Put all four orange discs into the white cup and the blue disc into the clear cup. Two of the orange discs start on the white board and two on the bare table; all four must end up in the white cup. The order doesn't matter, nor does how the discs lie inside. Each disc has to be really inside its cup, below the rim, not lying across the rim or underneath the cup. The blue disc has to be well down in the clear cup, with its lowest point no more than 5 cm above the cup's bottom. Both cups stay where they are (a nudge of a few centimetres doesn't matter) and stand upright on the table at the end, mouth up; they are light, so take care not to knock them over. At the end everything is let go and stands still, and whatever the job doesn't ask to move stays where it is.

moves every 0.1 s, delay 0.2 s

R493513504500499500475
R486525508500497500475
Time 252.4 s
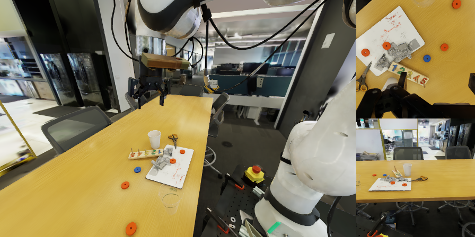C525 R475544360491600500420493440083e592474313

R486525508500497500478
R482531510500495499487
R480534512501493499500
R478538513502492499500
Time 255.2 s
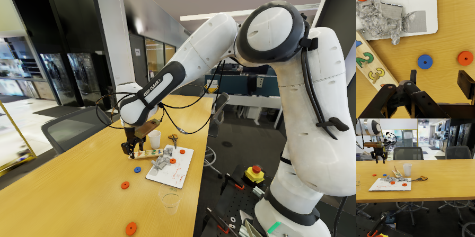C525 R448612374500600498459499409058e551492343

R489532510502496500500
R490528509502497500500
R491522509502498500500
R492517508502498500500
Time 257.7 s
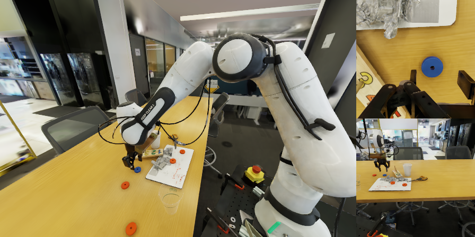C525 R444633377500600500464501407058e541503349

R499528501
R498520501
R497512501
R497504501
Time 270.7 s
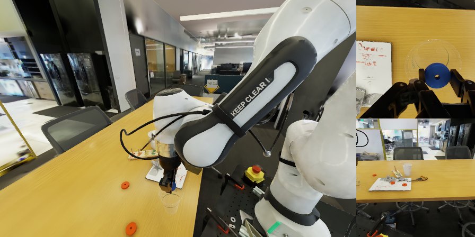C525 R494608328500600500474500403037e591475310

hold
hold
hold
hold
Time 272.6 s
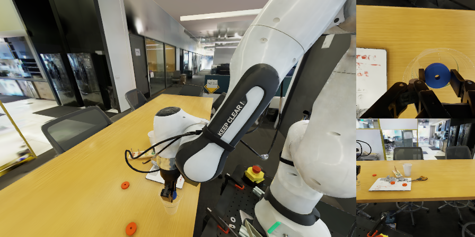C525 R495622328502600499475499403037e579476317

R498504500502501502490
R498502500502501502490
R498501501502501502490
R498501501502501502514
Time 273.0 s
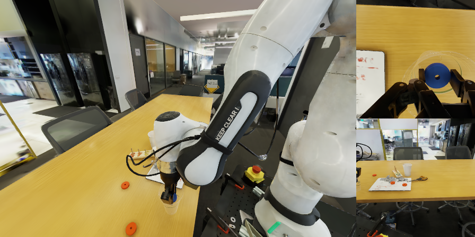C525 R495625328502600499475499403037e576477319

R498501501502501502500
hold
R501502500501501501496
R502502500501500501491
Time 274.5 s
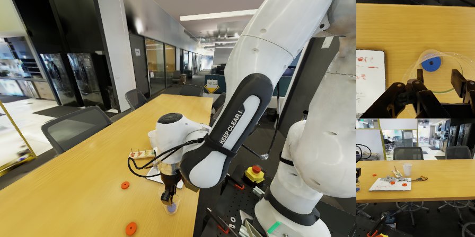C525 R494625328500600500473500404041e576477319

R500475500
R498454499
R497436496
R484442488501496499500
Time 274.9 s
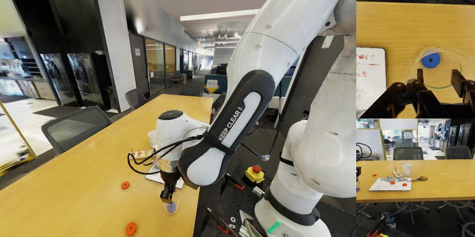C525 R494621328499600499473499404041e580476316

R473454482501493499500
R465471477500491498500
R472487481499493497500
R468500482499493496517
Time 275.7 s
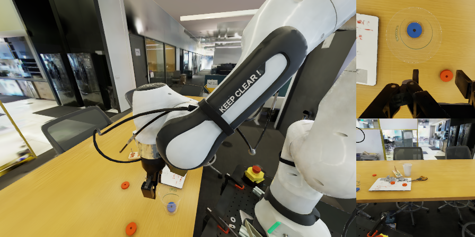C525 R479604320497600501486501401058e582476314

R462526483500493496500
R459531481500493497500
R465528483500495497500
R468535485499494498500
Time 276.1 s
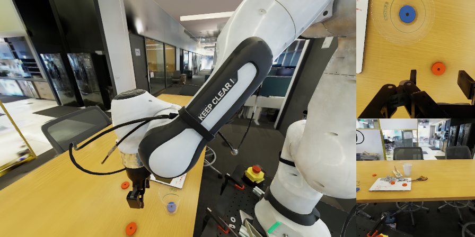C525 R471607316498600501494501400058e573477319

R472541489500494499500
R475544490500494499500
R478542492500495499500
R482539494500497499500
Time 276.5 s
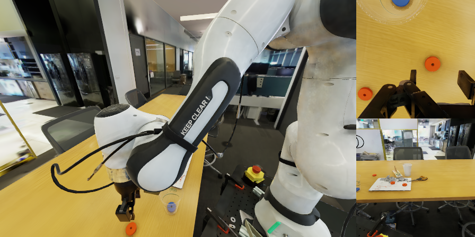C525 R464615312499600500501500400058e561482324

R485533497
R488528498
R490524499
R491521499
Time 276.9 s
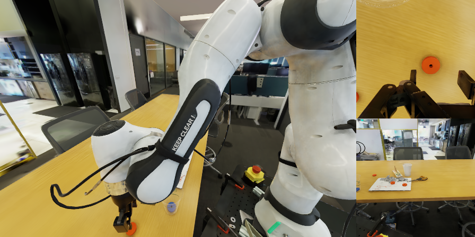C525 R461625310500600499506499400058e553487328

R492519499
R492518500
R493518500
R493518500
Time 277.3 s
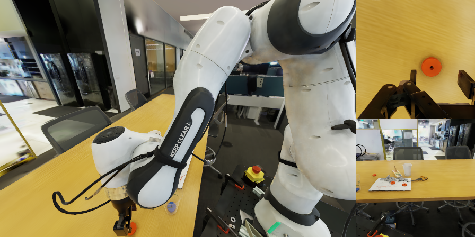C525 R460629310500600499506499400058e550489329

R493515500
R494513500
R494510500
R494509500
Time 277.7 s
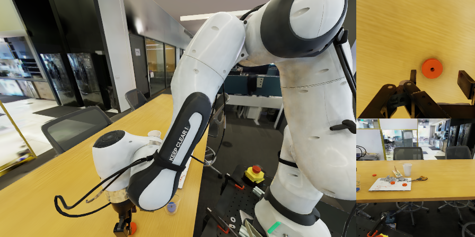C525 R460631310500600499506499400058e548490330

R494508501
R495508501
R496508500
R497506499
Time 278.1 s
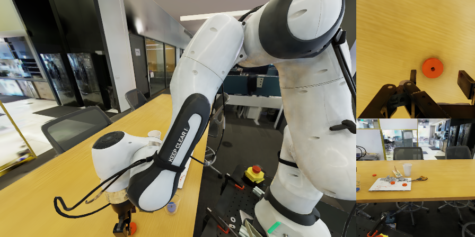C525 R459632310500600500505500400058e547491330

R498503500
hold
hold
hold
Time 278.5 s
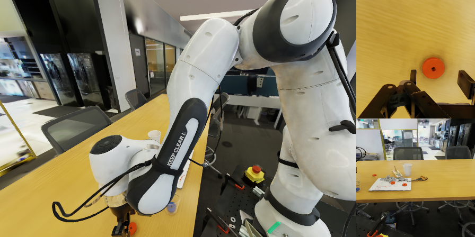C525 R458634310500600500505500400058e545492330

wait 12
R502500500
R502500500
hold
hold
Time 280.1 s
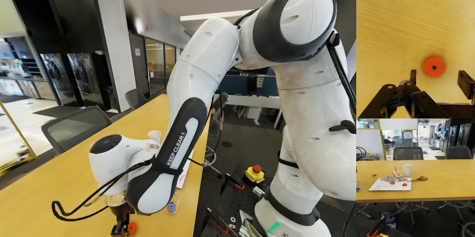C525 R458634310500600500505500400058e545492330

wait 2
R500509499
R500518499
R499523499
R497527499
R496524498
R495520498
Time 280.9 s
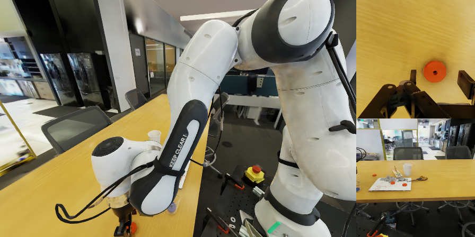C525 R459636310500600501506501400058e545492330

R493514497
R492510498
R492507498
R492507498
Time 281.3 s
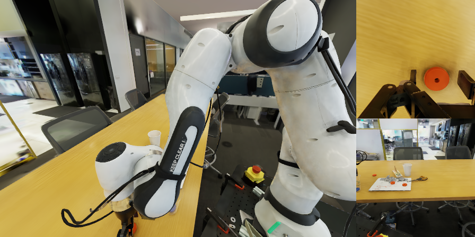C525 R460640310501600500506500400058e543494331

R492507498
R493506498
R494505499500500500460
R496503500500500500460
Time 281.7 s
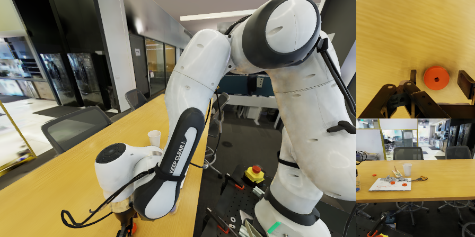C525 R459641310500600501505501400058e542495330

R498502500500500500460
R500500500500500500460
R501499500500500500462
R501499500500500500463
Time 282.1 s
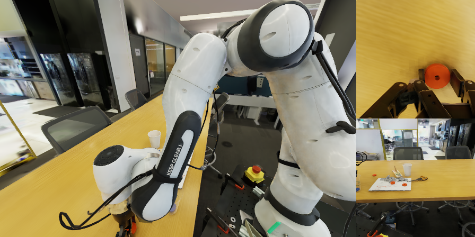C525 R458642310500600500505500400037e541496331

R501499500500500500463
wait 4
R501482501
R501465502
R502443511500501500490
R506427520500502499490
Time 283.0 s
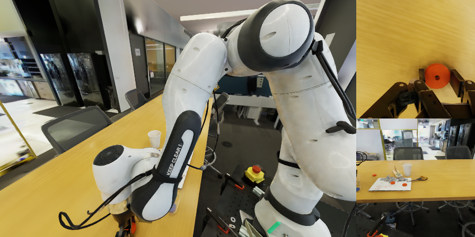C525 R457641310499600501505501400037e542495330

R510425538500503498490
R514430551500505498490
R516449554499506497490
R517466551499506497490
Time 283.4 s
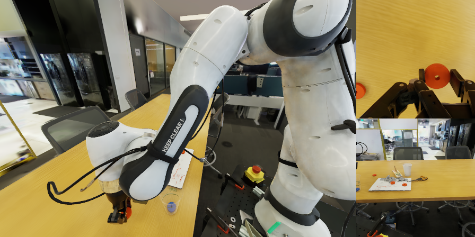C525 R454620318498600501500501400037e551488330

R516478545498506497490
R514487531498504497490
R512489531497505498490
R510489534497506498490
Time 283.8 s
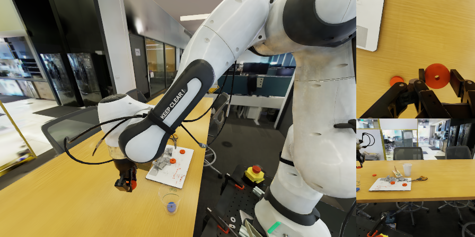C525 R456612333498600503493502400037e559484330

R510488540498507498490
R508489534498505498490
R508491535497506498490
R507493536497506498490
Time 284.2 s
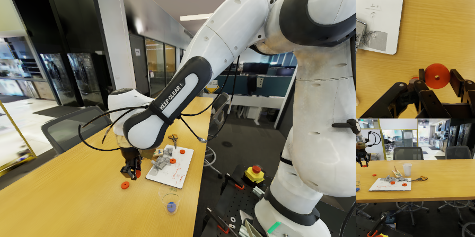C525 R457610345498600503485503401036e560483332

R507494541497508498490
R505495533497506498490
R504497534496506498490
R503499535496507498490
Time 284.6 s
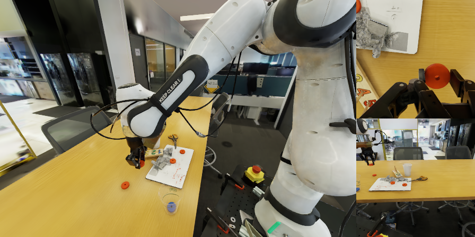C525 R458608357499600504477503403036e561483334

R502501540496508498490
R502502533496506499490
R501503534495507499490
R501502536495507499490
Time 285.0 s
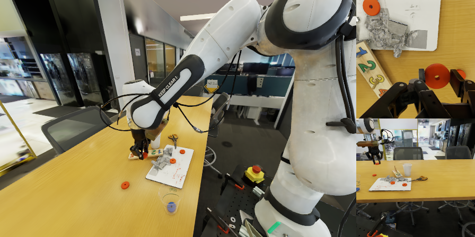C525 R459607371499600504468504405036e561484337

R501501540496508498490
R500501533496506498490
R500502534496506499490
R499502536496506499490
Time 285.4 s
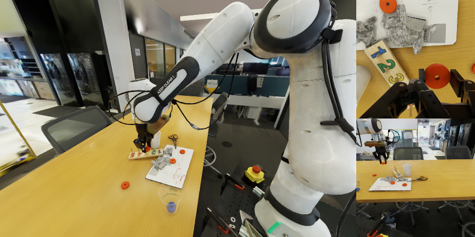C525 R460608382499600504461503408036e559486341

R500502541496506499490
R500502534495505499490
R500502535495504499490
R500503537495504499490
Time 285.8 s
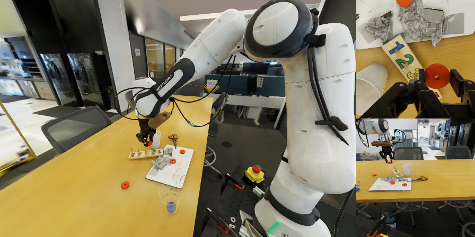C525 R460608394499600504454503411036e558488345

R499502541495503499490
R499502534495502499490
R498503535495501500490
R498503536495501500490
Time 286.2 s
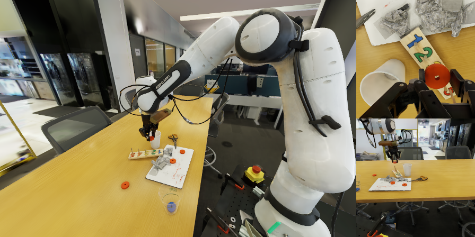C525 R461608406500600504449504414036e556492350

R498502537495500500490
R498502534495500500490
R498502529495499500490
R497503523495499500490
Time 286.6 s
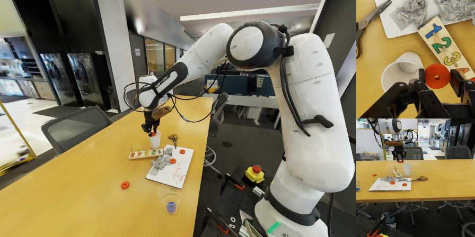C525 R461608418500600504447504415036e554495355

R497502518495498500490
R497502514495498500490
R498502511495498500490
R498502509496498500490
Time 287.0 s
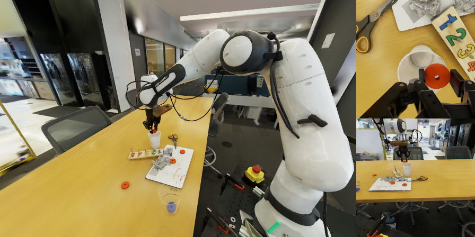C525 R461608426501600504446504416036e553499358

R499502508496498500490
R500501508496498500490
R500501508495498500490
R501501506495498500490
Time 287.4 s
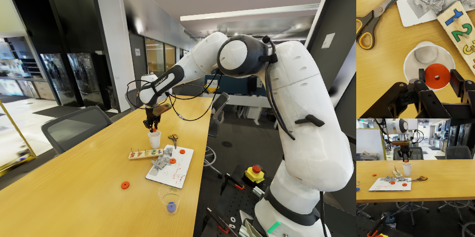C525 R460608429501600504446504416036e552501360

R500501503495498500490
R500502500496498501490
R500502498496498501490
R500501497496498501490
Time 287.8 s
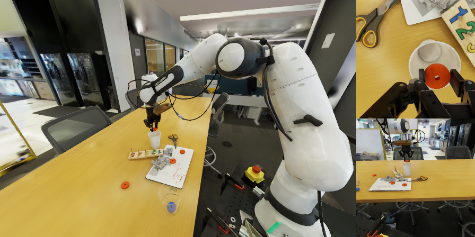C525 R460608432501600504446504416036e551502361

R500501498496498501490
R500501498496498500490
R500501499497499500490
hold
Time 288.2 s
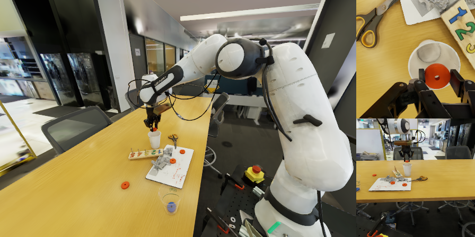C525 R460608431501600502447502415036e551502361

R498500498
R498500498
R499499498
hold
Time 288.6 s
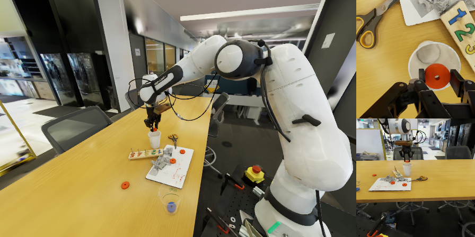C525 R460609431501600500448501415036e551503362

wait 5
R501514500
R502527501
R501538501
R500544502
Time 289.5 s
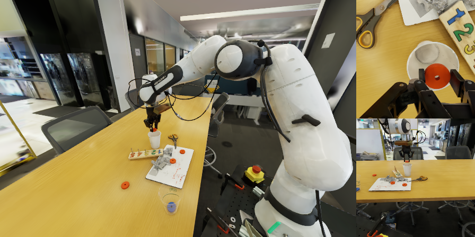C525 R460609431501600500448500415036e551504363

R500540503
R500532504
R500521505503500501490
R501513506504500501490
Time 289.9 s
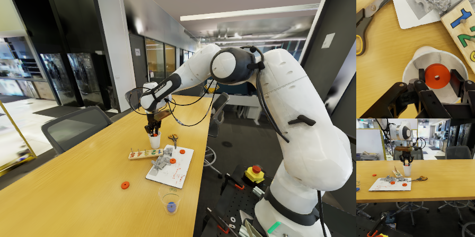C525 R460622430501600497448498415036e549508365

R501506506504500501490
R502503506504500500490
R502502505504500500490
R502502505504500500490
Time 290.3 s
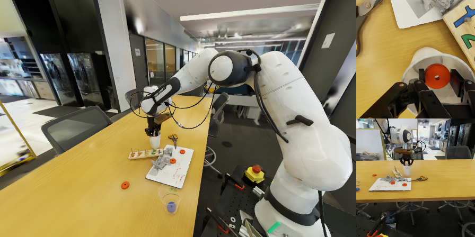C525 R460625430500600497447498415036e548510366

R502502505504500500514
R502502505504500500500
R503502504503500500500
R503502502502500499496
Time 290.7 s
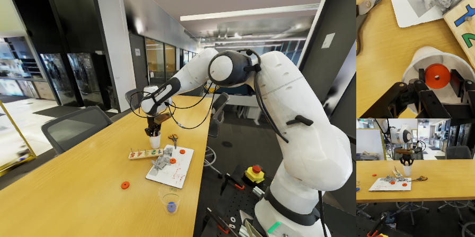C525 R460625431500600498448498415041e548510366

R502500500502500499490
R502500500501500499491
R501499499
R501498498
